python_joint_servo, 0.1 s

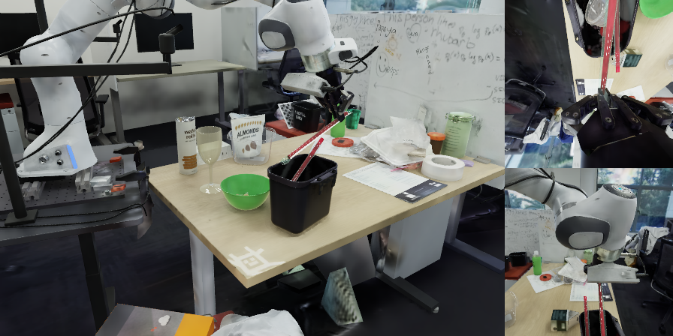R joints -7 46 -34 -77 57 125 -79, 731 -349 285, 44 15 -89, -31 95 0, 11. Camera 189 -1250 561, 29 88 -39, 95 -31 0
arm.servo_j([-0.122, 0.805, -0.587, -1.340, 0.997, 2.179, -1.382])
arm.gripper.move(0.011)

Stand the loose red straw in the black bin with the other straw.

arm.servo_j([-0.184, 0.804, -0.554, -1.313, 1.034, 2.134, -1.474])
